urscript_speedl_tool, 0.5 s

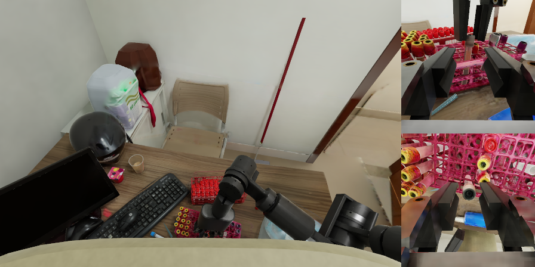R 24 750 205, -15 99 -2, 98 14 -10, 24. L -23 762 139, 56 13 82, 83 0 -56, 31. Base. Camera 865, 0 73 68, 100 -1 0

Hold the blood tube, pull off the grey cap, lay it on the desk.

speedl(in_tool([-0.001, 0.001, 0.010, 0.00, 0.00, -0.01]), a=5) # right
rq_move(255) # right
speedl(in_tool([0.000, 0.000, 0.000, 0.00, 0.00, 0.00]), a=5) # left
rq_move(149) # left
set_base([0.000, 0.000, 0.000])
